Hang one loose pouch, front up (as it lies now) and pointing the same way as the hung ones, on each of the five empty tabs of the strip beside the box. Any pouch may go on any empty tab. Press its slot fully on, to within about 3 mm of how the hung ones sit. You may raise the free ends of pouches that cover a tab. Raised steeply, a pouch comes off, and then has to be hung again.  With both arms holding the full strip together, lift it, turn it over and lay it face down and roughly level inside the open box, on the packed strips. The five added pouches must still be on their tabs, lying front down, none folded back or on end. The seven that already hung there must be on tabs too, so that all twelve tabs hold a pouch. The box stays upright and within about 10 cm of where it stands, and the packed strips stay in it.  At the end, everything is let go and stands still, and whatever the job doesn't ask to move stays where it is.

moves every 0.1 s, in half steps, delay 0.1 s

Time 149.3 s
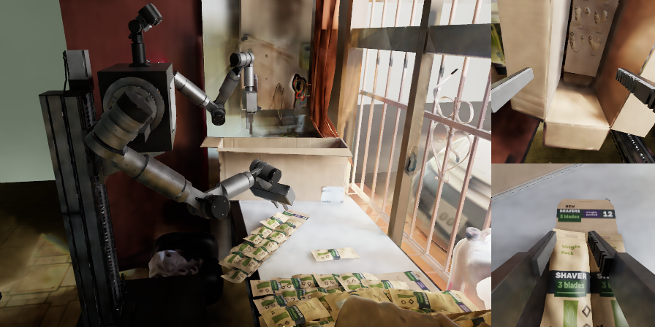C520 R535665571535576554584500446041e468611471 L503605643502600499513498401093e466583662

R499500496500500500518
R500500500500500500505
hold
hold
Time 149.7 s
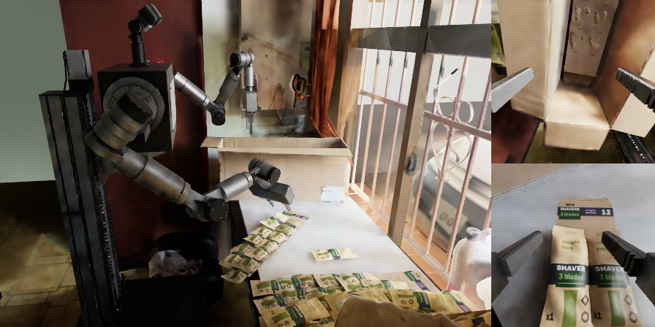C520 R535665569535577554584500446065e467612469 L503605643502600499513498401093e466583662

R497508510500500500468
R495516520500500500468
R493518521500500500460
R493518523500500500460
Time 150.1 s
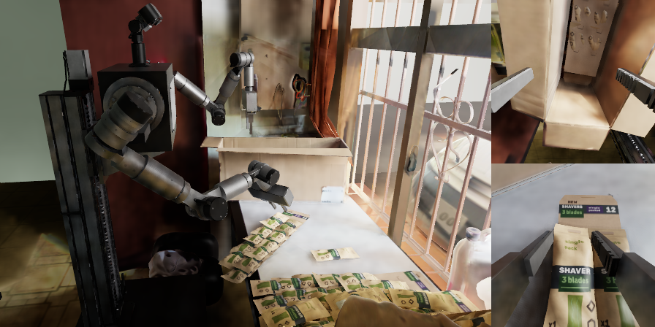C520 R534668571535577554584500446036e467612471 L503605643502600499513498401093e466583662

R498522516500500500471
R503526510500500500484
R503526505
R500522502
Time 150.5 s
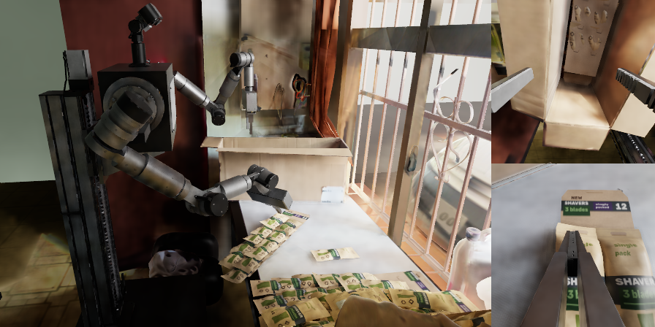C520 R534673574535577553584500445000e467611474 L503605643502600499513498401093e466583662

R500520500
R500518502
R500518502
R500516500
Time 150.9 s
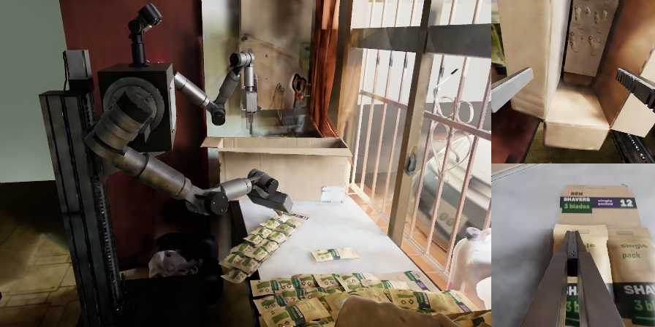C520 R534676575536576554584500445000e467610474 L503605643502600499513498401093e466583662

R498510498
hold
R500486500
R502468502
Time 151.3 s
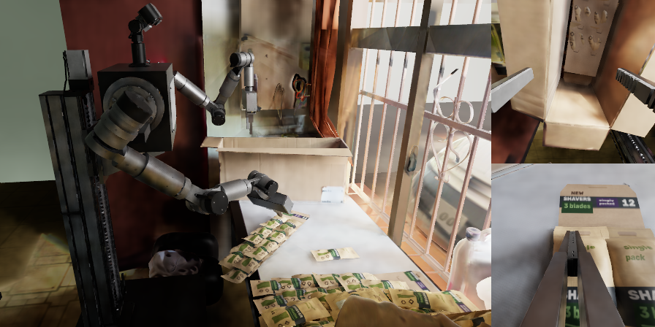C520 R534677575536576554584499446000e467610474 L503605643502600499513498401093e466583662

R506458485500500502540
R509454467500500502540
R501462466500502500540
R487470474500500500540
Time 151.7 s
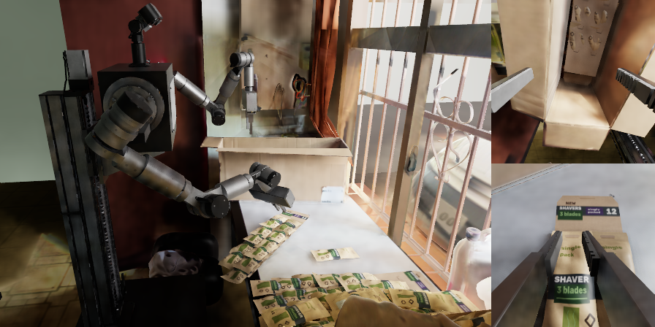C520 R535668571535577554584500446028e468611471 L503605643502600499513498401093e466583662

R490488484500500500531
R499498496500500500518
R500500500500500500505
hold
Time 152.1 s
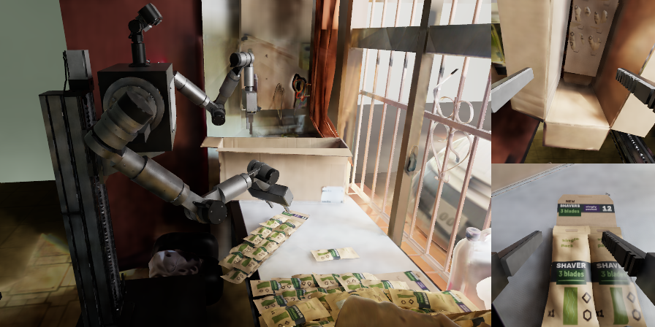C520 R533666568535577554584500446066e466614468 L503605643502600499513498401093e466583662

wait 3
R515502476500510500500
R529502454502518498500
R545502422503530496500
R559500397503540496500
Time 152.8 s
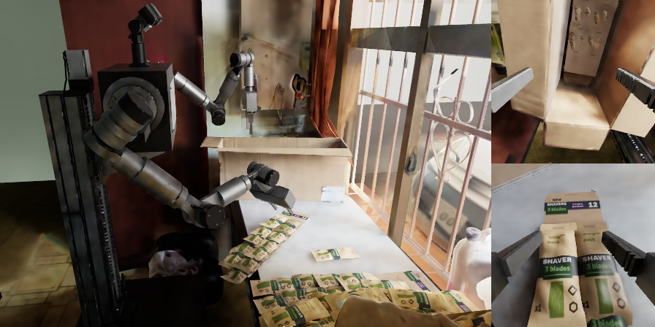C520 R538665561541576551578500437066e465615465 L503605643502600499513498401093e466583662

R562502391501542496500
R564502390501542494500
R562504390501542494500
R562504390503542496500
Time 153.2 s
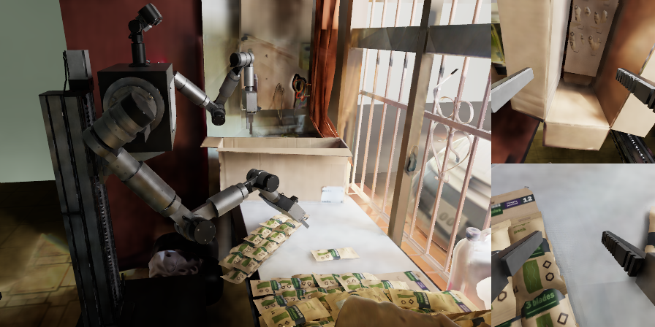C520 R552666538558573536554499416066e461620458 L503605643502600499513498401093e466583662

R562502390503542496500
R562502390501544496500e492502499
R548502416501534496500e495500503
R533502440502522498500
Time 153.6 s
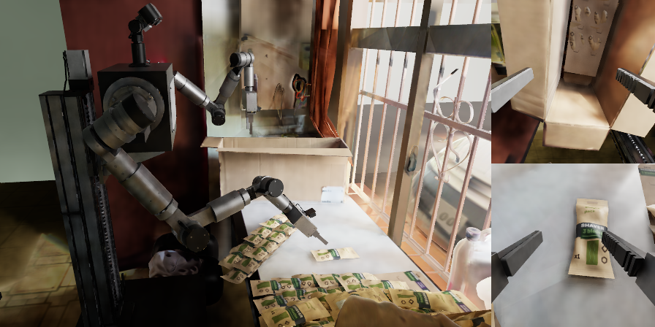C520 R565666514568571517524499403066e459621455 L503605643502600499513498401093e466583662

R516500470500510500500
R505500493
hold
hold
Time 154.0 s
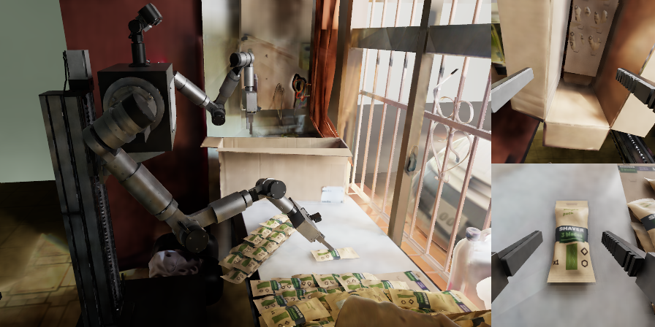C520 R568667508569571512517500402066e459621455 L503605643502600499513498401093e466583662

hold
R504520501
R508540503
R506546503
R502546500
R500530500
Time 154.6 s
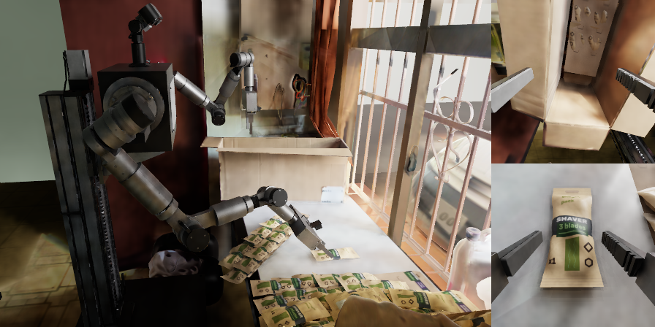C520 R569675509569571512517500401066e460621455 L503605643502600499513498401093e466583662

R500514500
R500506500500500500494
R500502500500500500494
R500500500500500498488
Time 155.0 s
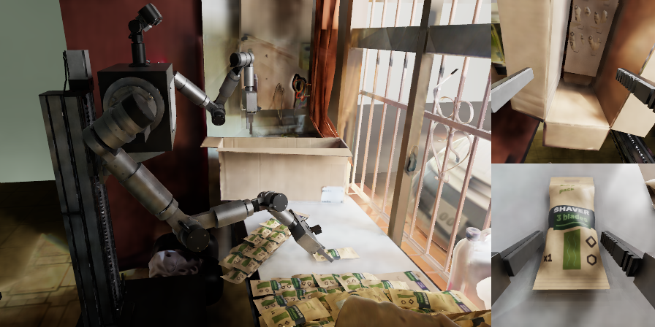C520 R569678509569571512517500401062e460621455 L503605643502600499513498401093e466583662

R500500500502500500488
R500502500500500500488
R500500500500500500488
R500500500500500500488
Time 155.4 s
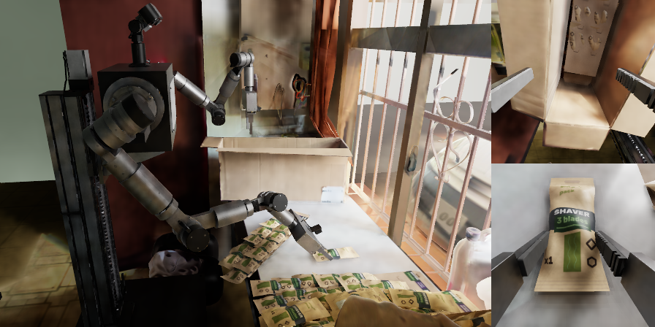C520 R569678509570571512517500402048e460621455 L503605643502600499513498401093e466583662

R500500500500500500488
R500500500500500500494
R500500500500500500494
R500500500500500500494
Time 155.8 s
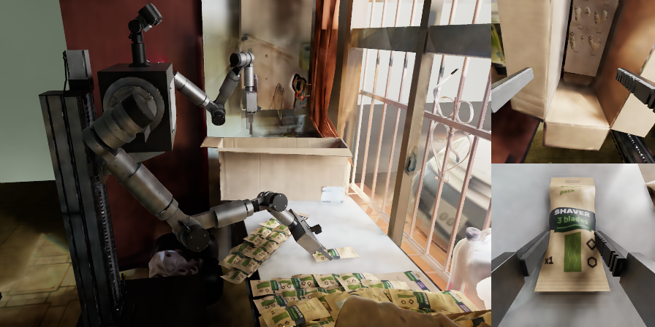C520 R569678509570571512517500402047e460621455 L503605643502600499513498401093e466583662

R500500500500500500504
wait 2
R498476500
R498450500
R467444487500496500500
R437446477500490500500
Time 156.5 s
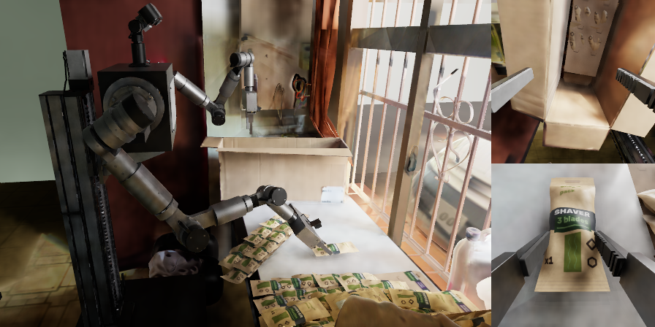C520 R568670509570570513518500402047e458622453 L503605643502600499513498401093e466583662

R410474465500484500500
R393498459502480500500
R385506454502478500500
R383506453500478500500
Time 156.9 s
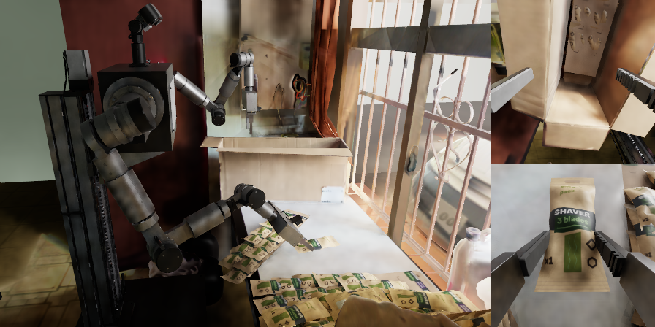C520 R548665502568570523531501405047e443627439 L503605643502600499513498401093e466583662

R383504455498478500500
R385504456500478500500
R385504454500476500500
R385504454500476500500
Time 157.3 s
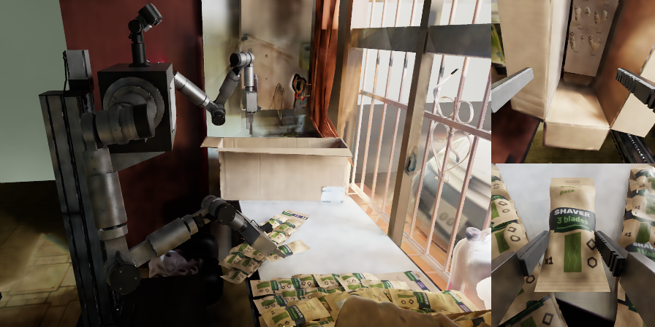C520 R523665493563569534547501412047e425625417 L503605643502600499513498401093e466583662

R385504456500478500500e417442398
R383504455500478500500e421428398
R385502456500478500500
R385502454500476500500
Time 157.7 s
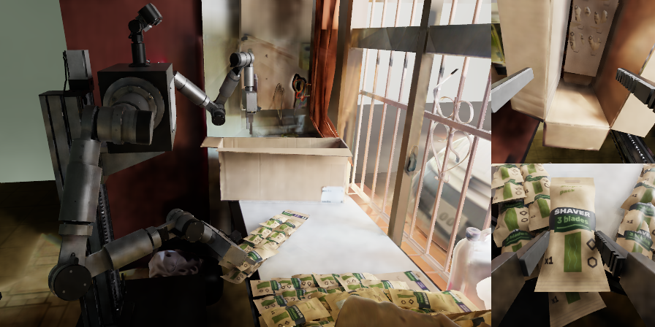C520 R498665483557569545561501421047e409611394 L503605643502600499513498401093e466583662

R383502455500476500500
R383504453498478500500
R399528460498482500500
R414552466500488500500
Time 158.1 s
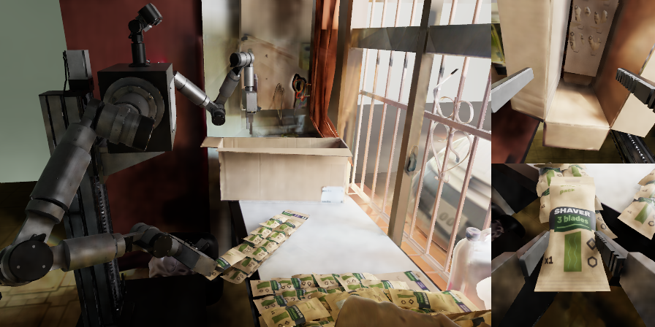C520 R474667474549568554573500432047e401591375 L503605643502600499513498401093e466583662

R438558479
R465554489
R486528496
R498506500
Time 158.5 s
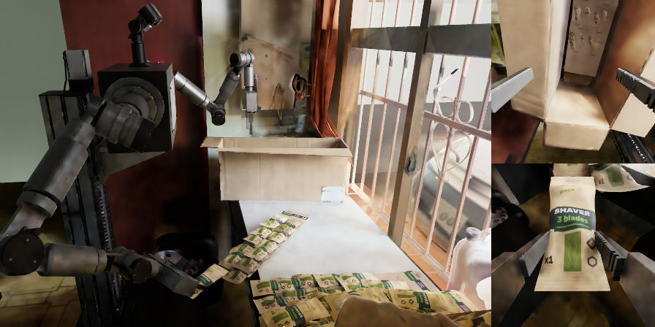C520 R463678469547569555576500435047e398585373 L503605643502600499513498401093e466583662

hold
hold
hold
R505508509498498502500
R512516518
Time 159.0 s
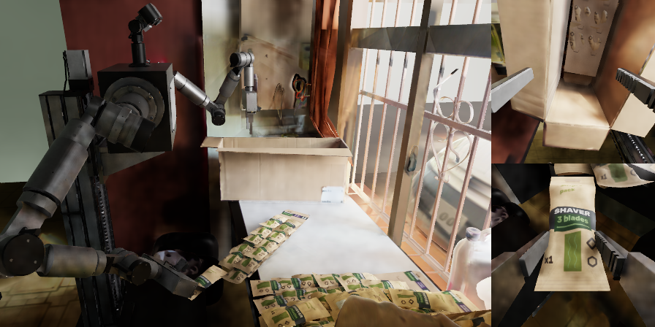C520 R463679470547569555576500435047e398586374 L503605643502600499513498401093e466583662

R515510520
R516502518
R509498511
R504500503
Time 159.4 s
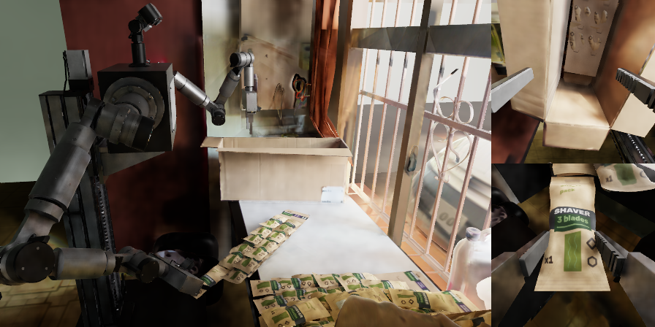C520 R466680473546569555577500436047e400590375 L503605643502600499513498401093e466583662

R500494500
R500486500
R502492500
R502498502
